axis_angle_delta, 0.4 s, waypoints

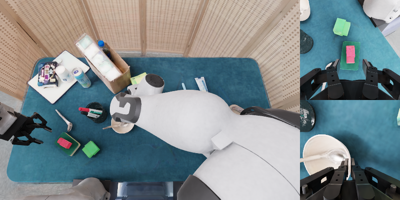R 359 78 52, -17 30 -94, 46 -82 -34, 5. L 238 442 153, -21 -41 -88, -89 45 1, 46. Camera 151 -4 855, 36 0 -93, 4 -100 2

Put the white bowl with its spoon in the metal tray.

right position: 0.0 -0.8 4.3; rotation: 0.55 0.83 0.07 0.1; gripper: 0.0
left position: 0.0 0.0 0.0; gripper: 4.6
